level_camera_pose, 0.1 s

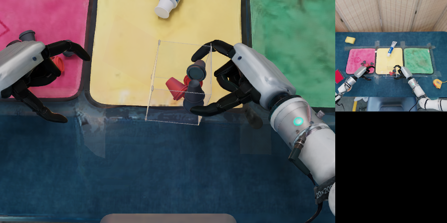R 48 735 392, -94 33 3, 4 1 100, 82, tips -13 80 141, -19 147 150, -26 80 94, -40 82 78, -56 82 70. L -151 756 395, 87 44 -20, 32 -21 93, 95, tips 17 73 142, 29 157 145, 28 79 83, 42 83 73, 66 79 80. Camera 851, 0 90 43, 100 0 0
R512684348406533503504501600082t500500500i500500500m500500500r500500500l500500500 L462689349587544480532479593095t500500500i500500500m500500500r500500500l500500500

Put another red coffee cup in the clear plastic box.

R514683352412548505507502600070 L457692351575562477544480588057t499507496i501489502
